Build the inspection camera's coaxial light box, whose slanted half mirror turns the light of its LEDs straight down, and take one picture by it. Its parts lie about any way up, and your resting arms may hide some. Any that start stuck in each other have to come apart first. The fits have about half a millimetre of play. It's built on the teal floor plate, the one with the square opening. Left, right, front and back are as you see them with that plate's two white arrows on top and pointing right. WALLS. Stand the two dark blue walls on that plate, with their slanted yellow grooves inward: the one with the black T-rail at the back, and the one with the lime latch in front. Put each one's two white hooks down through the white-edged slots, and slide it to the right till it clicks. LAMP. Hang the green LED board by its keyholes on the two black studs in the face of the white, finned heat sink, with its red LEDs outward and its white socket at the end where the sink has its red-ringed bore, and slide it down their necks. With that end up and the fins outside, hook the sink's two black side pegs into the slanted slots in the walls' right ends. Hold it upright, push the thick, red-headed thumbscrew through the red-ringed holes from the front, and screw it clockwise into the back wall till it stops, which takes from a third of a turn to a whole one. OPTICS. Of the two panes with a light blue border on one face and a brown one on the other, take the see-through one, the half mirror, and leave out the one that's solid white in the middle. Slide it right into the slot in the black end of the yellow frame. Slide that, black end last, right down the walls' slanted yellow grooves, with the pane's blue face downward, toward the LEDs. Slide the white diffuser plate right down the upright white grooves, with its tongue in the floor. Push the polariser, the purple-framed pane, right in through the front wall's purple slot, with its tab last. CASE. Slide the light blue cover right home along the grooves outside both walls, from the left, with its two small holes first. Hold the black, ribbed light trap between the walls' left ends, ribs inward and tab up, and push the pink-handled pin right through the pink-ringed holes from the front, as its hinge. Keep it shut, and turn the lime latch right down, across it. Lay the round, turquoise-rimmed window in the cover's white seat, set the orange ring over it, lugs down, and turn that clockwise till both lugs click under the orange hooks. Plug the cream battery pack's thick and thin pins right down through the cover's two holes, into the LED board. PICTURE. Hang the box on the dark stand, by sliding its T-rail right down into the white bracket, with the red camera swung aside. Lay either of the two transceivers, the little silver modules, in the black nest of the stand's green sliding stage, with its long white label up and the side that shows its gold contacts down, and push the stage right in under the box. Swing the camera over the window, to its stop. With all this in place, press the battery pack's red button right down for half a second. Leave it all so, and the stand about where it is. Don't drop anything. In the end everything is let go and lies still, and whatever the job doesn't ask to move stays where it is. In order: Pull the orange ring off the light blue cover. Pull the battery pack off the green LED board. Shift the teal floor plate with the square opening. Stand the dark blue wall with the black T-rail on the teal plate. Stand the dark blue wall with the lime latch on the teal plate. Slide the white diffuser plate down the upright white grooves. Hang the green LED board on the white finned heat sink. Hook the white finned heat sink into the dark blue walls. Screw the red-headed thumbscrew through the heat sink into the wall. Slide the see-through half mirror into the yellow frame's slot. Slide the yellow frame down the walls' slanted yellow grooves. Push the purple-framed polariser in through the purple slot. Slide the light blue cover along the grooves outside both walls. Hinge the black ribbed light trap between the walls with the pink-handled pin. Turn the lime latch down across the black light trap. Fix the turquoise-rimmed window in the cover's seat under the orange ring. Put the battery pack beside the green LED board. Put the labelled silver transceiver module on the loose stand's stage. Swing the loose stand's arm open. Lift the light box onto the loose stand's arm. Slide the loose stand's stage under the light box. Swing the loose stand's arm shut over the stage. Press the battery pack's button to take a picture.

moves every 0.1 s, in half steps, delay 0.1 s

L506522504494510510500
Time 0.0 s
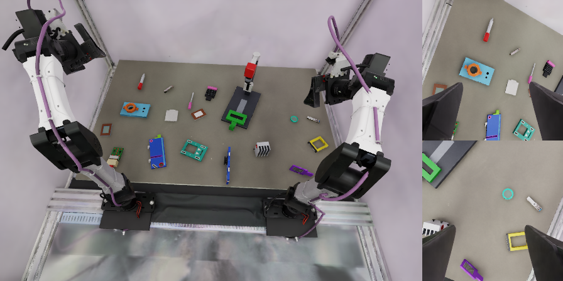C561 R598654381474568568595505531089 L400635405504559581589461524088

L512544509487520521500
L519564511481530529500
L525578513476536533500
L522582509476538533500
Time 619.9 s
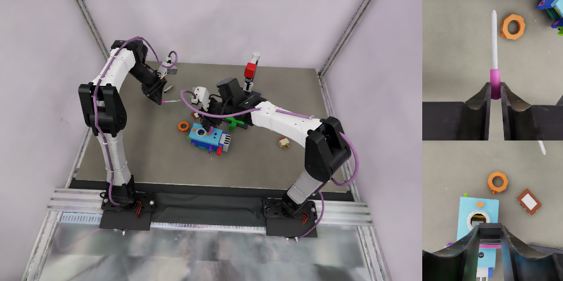C561 R491678374424559528524487596026 L450685398557582495535470411013

R413446518506498534490 L513444485523530433490
R417456514506496532490 L517448477529526431490
R422464510504496532490 L522454467533522428490
R430468509504496532490 L528454451537516428490
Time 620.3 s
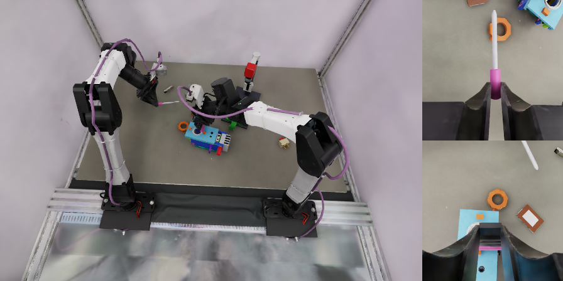C561 R484679376419553527525489596026 L448687394572569489519466408013

R436478507501496530490 L532438446545508428490
R444490503499496528490 L533418440557500431490
R452502496499496526490 L533406444567492435490
R464506492497498520490 L530408467564490447490
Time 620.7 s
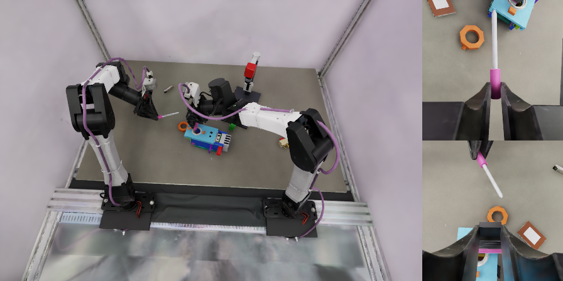C561 R478679379413542527525491596026 L450688378588547491507468406013

R471518489495498516490 L529416469562486451490
R475526487493498512490 L525426471558484455490
R479532487492498510490 L524436459550484458490
R483534485490498508490 L519432477546484466490
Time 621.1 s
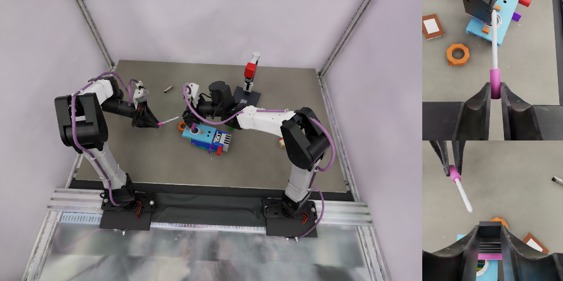C561 R476679379410535527525491596026 L452686369594535498507478403013

R487544485488498507490 L514432503543488474490
R491554482484498507490 L513438519537488478490
R493556482484498505490 L509444524529490483490
R497560478482498503490 L509448520525490483490
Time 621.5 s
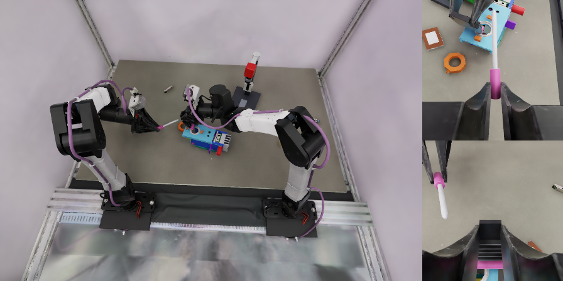C561 R473681380408528526525491596026 L453684367595531502507486401013

R499562476478498501490 L509448518523490485490
R503566476476498499490 L509448518521490485490
R505570474476498497490 L507452516519490485490
R507574474476498493490 L507460514515492487490
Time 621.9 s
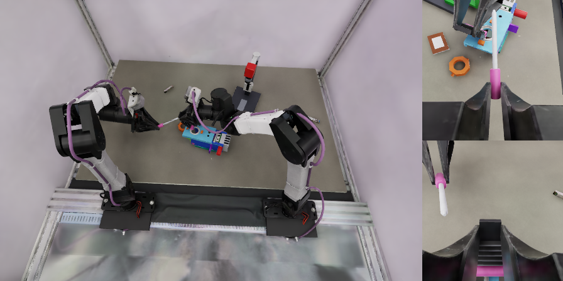C561 R472682380406522525524491597026 L453681368596528506508492401013

R507578474476500491490 L506474510510494490490
R507582474473500487490 L504488506504498492490
R509582474473500485490 L502496504
R509582474473500483490
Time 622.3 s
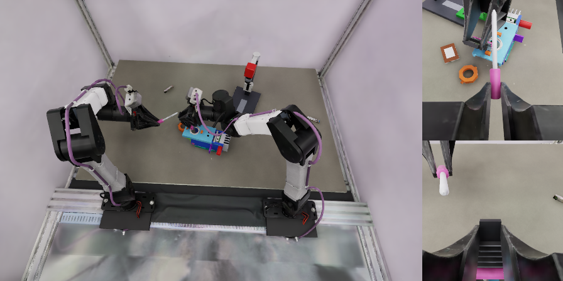C561 R472682380405518525523491597026 L454677370597523510511497401013

R511580473471500483490 L500504498
R511580473471502481490 L500504498494500500490
R511580473471502481490 L500506498492500500490
R511580473473502481490 L500506498494500500490
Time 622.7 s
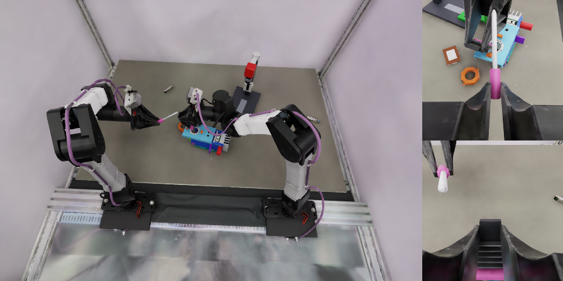C561 R472682380405518524523491597026 L454677370597523510510498401013

R511580473473502481490 L500506498494500502490
R511580473473502481490 L500504498
R511580473473502481490
R511582473473502481490
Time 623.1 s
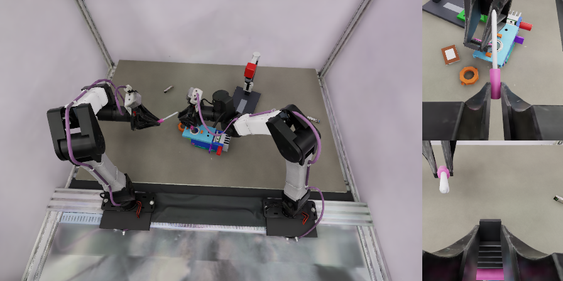C561 R472682380405518524523491597026 L454677370597522510511496401013

R511580473473502481490
R511580473471502481490
R511582473471502481490
R500500500500500500490 L500500500500500500490
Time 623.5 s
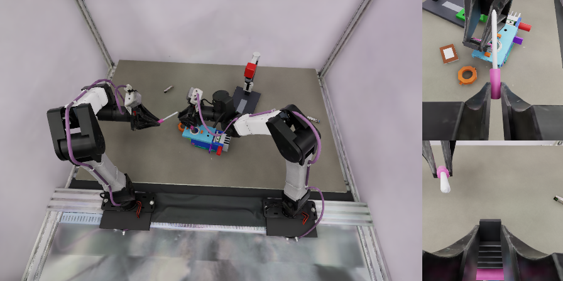C561 R472682380405517524523491597026 L454677370597522510511494401013

hold
hold
R500504500
R500504500
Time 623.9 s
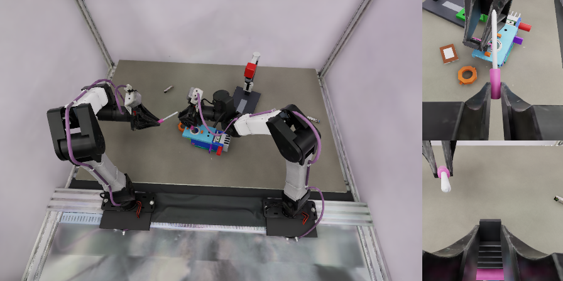C561 R472682380404517524523491597026 L454677370597522510511494401013

R504504494494502498490
R508506490490504500490
R509506484486506501490
R513506479482508499490
R517508475478508497490
R519510471474508497490
